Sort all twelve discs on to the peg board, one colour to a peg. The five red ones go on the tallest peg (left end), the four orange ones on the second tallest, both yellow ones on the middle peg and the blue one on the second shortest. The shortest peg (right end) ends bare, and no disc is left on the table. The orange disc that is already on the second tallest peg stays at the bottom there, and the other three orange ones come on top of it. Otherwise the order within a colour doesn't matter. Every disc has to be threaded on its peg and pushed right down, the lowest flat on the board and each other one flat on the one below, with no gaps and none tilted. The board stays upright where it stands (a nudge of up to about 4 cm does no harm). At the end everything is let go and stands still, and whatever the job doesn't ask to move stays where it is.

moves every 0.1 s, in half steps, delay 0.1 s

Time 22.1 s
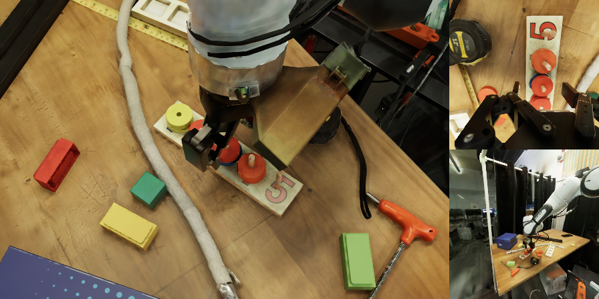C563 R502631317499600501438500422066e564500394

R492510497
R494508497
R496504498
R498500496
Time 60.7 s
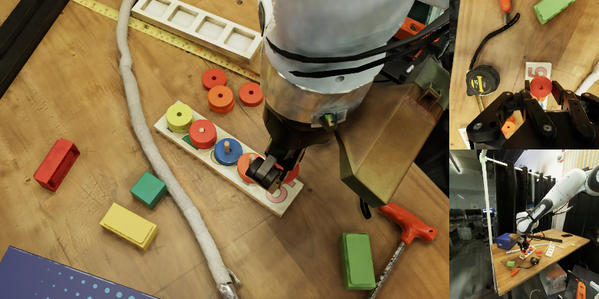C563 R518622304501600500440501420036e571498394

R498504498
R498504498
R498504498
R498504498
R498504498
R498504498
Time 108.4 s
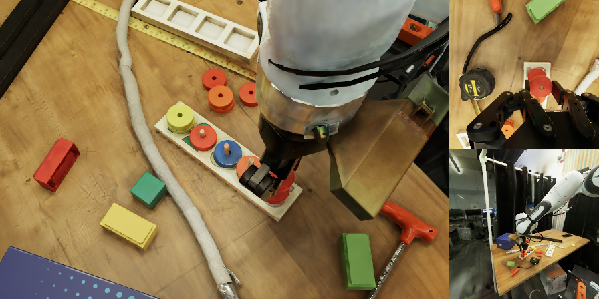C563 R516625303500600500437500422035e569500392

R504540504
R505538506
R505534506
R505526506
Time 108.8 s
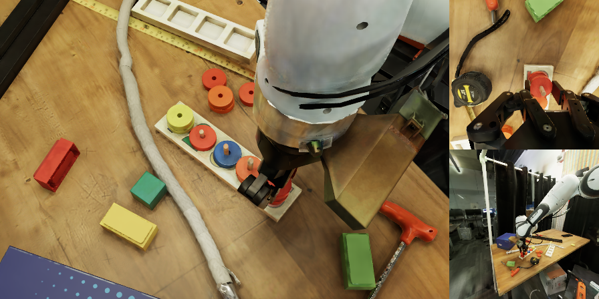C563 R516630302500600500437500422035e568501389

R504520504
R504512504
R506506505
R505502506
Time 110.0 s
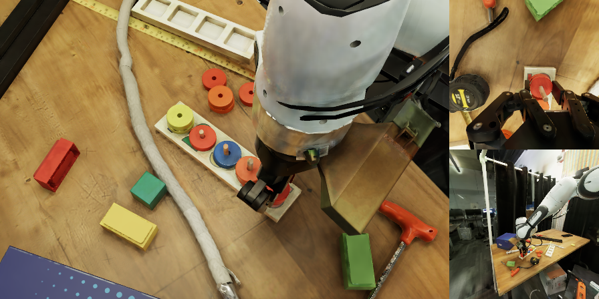C563 R516633303500600501437500422045e568502388

R504500502500500500521
R502496500500500500512
R500494498
R500494498
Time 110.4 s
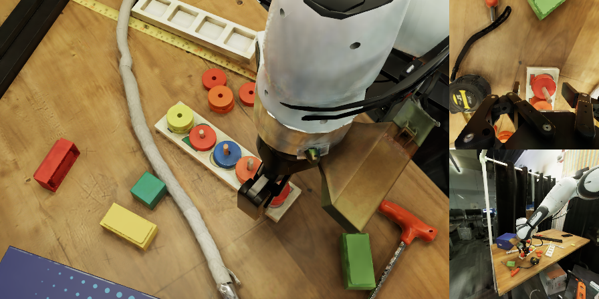C563 R517634303500600501437500422066e568502388

R500494498
R500494498
R500494498
R500496498
R502496500
hold
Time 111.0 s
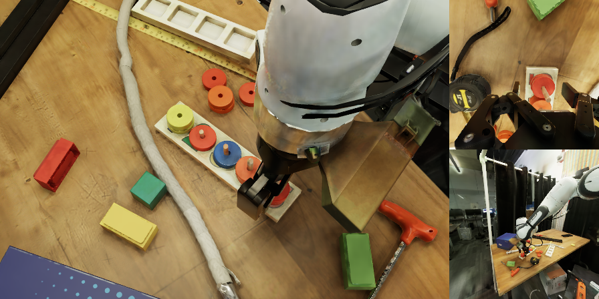C563 R516633303500600500437500422066e568502388

R502488500
R502476500
R500466504
R497458508
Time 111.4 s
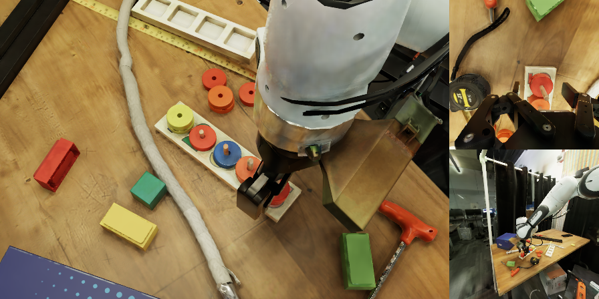C563 R516631302499600499437499422066e568501389

R476468526
R454480544
R417492573
R393500595502502496500
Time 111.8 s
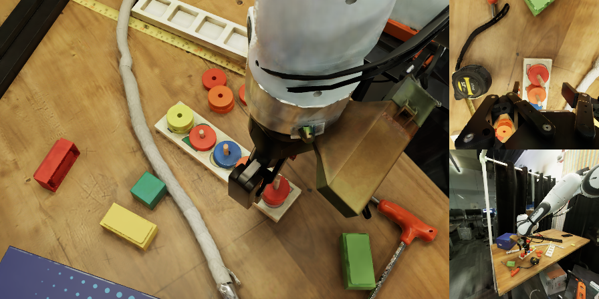C563 R511626306499600499437499422066e568500392

R393502599
R404502594
R440508565
R470516542
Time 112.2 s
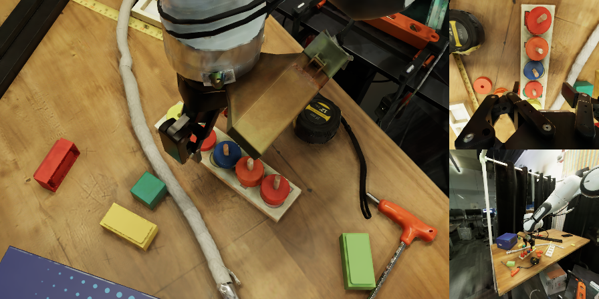C563 R493626319499600499436499423066e564500395

R496534520
R505552508
R504554504
R498552500
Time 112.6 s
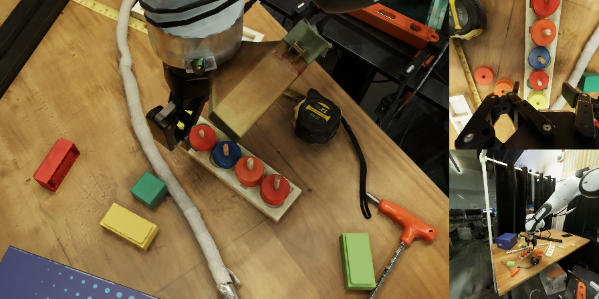C563 R493630322501600500436501423066e563501395

R496538496
R496526496
R496518496
R497514494
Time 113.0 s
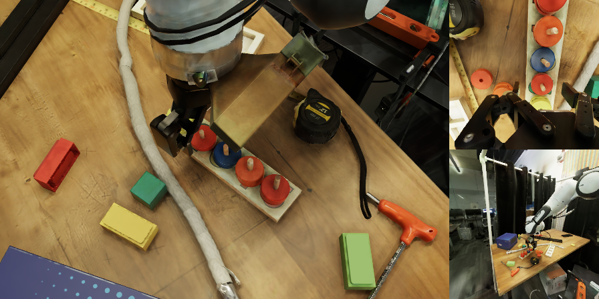C563 R493633322501600501436501423066e562502393

R497512494
R496512496
R498512496
R498510496
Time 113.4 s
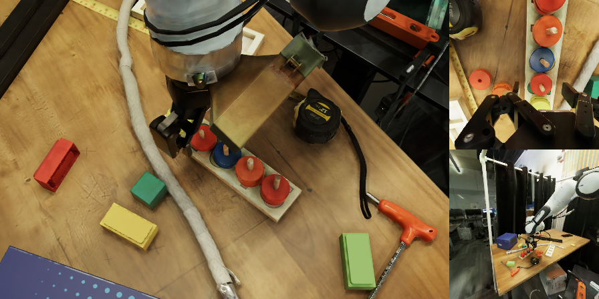C563 R493634322501600500436501423066e562502393

R500506498
hold
hold
hold
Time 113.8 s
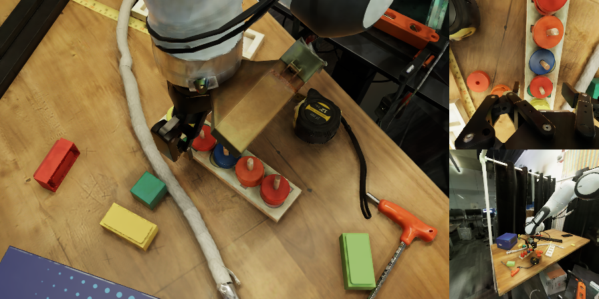C563 R493635322501600500436501423066e561502392

hold
hold
hold
hold
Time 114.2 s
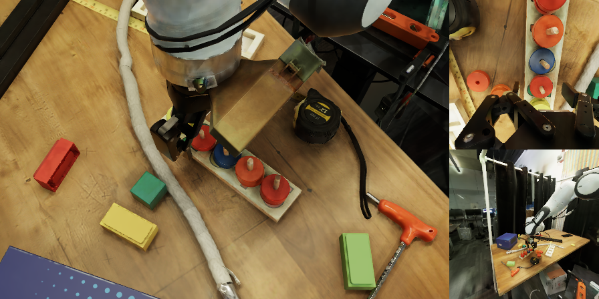C563 R493635322501600500436501423066e561502392

hold
R500498500500500500460
R500498500500500500460
R500498500500500500461
R500498500500500500471
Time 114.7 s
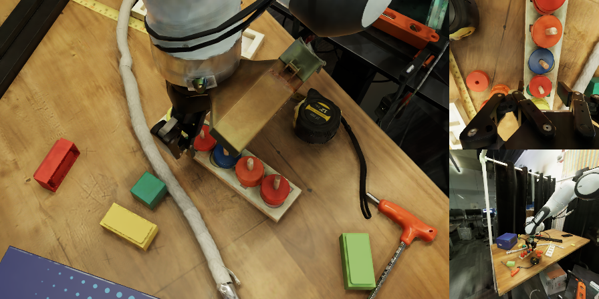C563 R493635322501600500436500423044e561502392

R500498502500500500481
R502500502500500500489
R502500502500500500489
R502500502500500500489
R504488504
R504476504
R504444504
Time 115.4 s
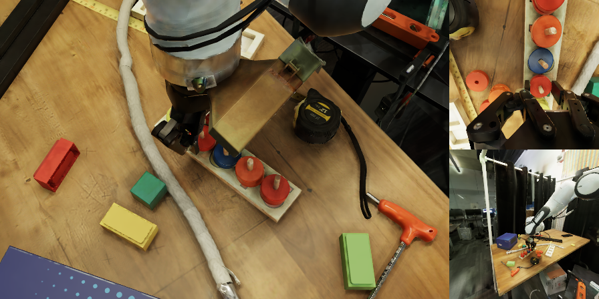C563 R493634321500600500436500423035e562502393

R505416506
R516406499
R527408490
R557438465
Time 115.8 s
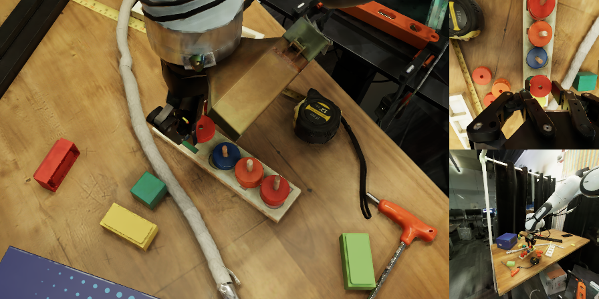C563 R493623320500600498437498423035e565499396

R583466443
R609488423506504501490
R620500412508504501490
R599502428508506503490
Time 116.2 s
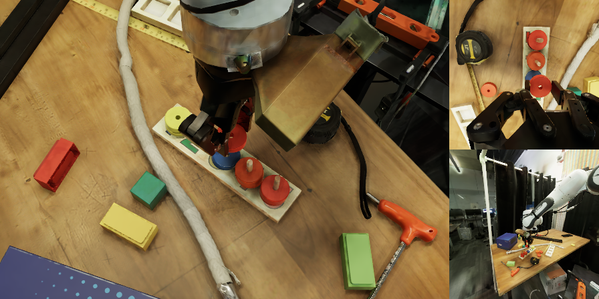C563 R507618309501600497438498422035e569497398

R571504446508506503490
R532514473508506503490
R507524491508506503490
R494526499508506503490
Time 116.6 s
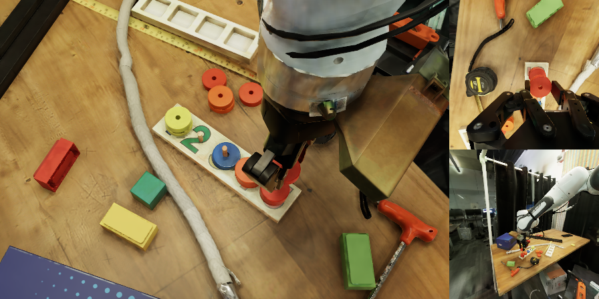C563 R518619302502600497438499422035e571498396

R490522499508506503490
R490516497506506505490
R488510497506506505490
R490508497506506505490
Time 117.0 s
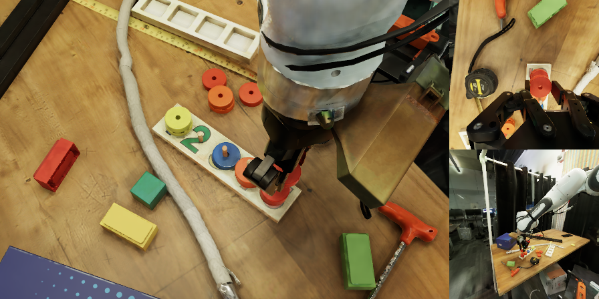C563 R518620303502600498438500422035e570498394

R490508497506506505490
R490508497506504505490
R492508497504504502490
R496506498
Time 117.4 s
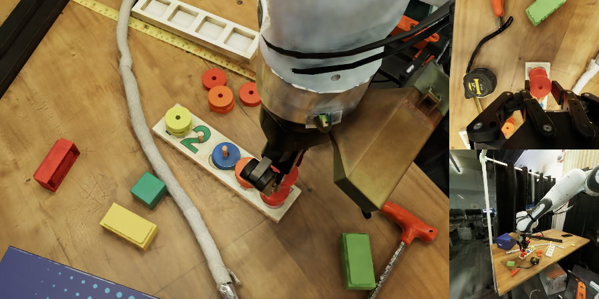C563 R517621302501600499436500423035e570499394

hold
hold
R502496502
R502496504
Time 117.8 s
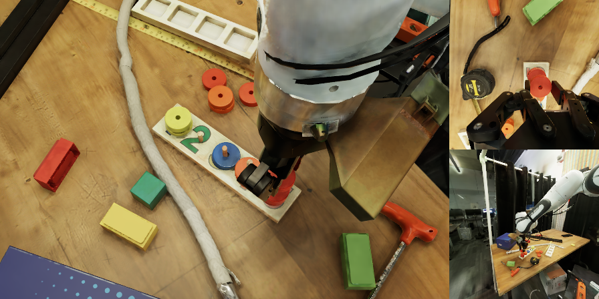C563 R516622302500600500436500423035e570499393

R502498504
R502498504
hold
hold
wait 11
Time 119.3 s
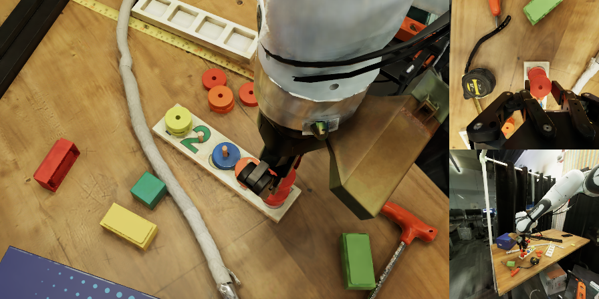C563 R516621302500600500436500423035e570499393

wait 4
R498502496
R496506496
R496506496
R496508496
R496508496
R496508496
R496508496
R496508496
R497508494
R497508494
R497508494
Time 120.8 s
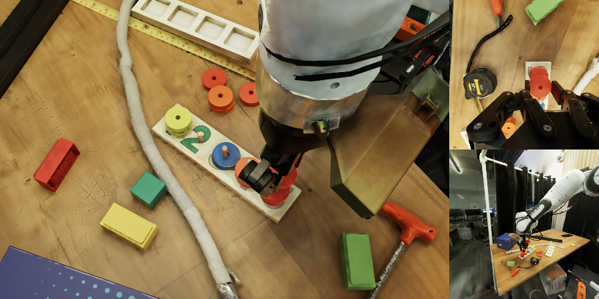C563 R517622303501600501436501423035e570499393

R497506494
R495504494
R497502494
R496504496
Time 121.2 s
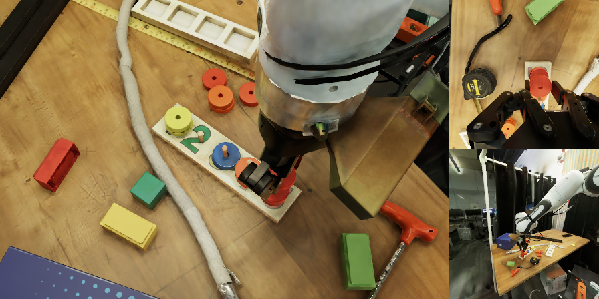C563 R516622302501600500436500423035e570499393

R496504496
R498504498
R498504498
R498504498
R498506498
R498506500
R500506500
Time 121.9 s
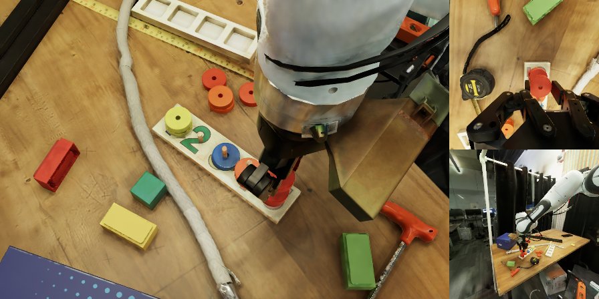C563 R516623302500600500436500423035e570500392

hold
R500496500
R500492500
R502494500
